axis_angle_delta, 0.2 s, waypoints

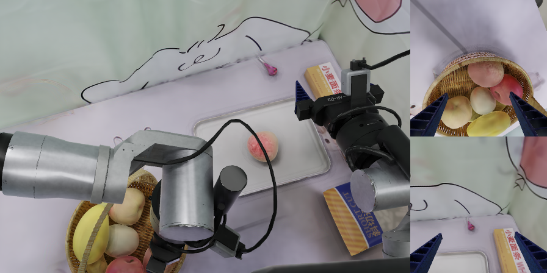R 530 -227 206, 94 14 -32, 15 -99 2, 103. L 235 107 138, -14 14 -98, -90 40 18, 90. Camera 142 45 866, 39 -3 -92, -7 -100 0

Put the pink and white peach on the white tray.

left position: -0.4 0.3 0.1; rotation: 1.00 0.08 -0.01 1.4; gripper: 9.0
